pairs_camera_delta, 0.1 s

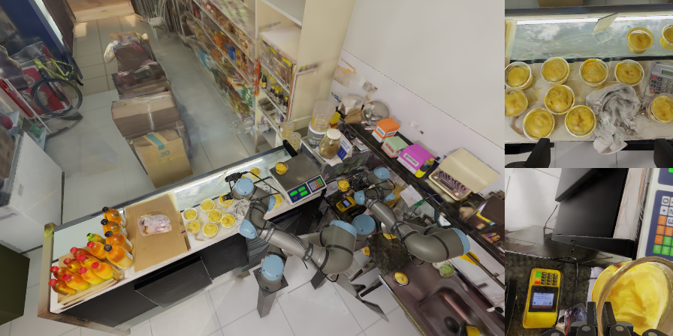R 676 140 1651, -28 36 89, -59 -80 14, 8. L -97 151 1308, -20 23 95, 91 -31 27, 88. Camera 1529, 0 -64 -77

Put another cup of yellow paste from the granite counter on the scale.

R: position x=-21 y=-6 z=-11 rotation rx=+0.4 ry=-1.8 rz=-0.3 grip=-1
